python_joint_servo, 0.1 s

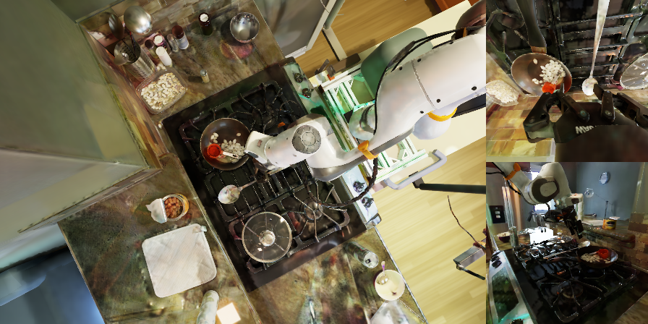R joints 7 -10 -14 -144 -8 159 6, 547 -59 169, 39 -5 -92, 11 99 0, 72. Camera 585 -29 1058, -3 -6 -100, -89 45 0
arm.servo_j([0.130, -0.174, -0.245, -2.510, -0.140, 2.768, 0.102])
arm.gripper.move(0.072)

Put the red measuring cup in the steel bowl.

arm.servo_j([0.124, -0.094, -0.299, -2.387, -0.058, 2.692, 0.007])
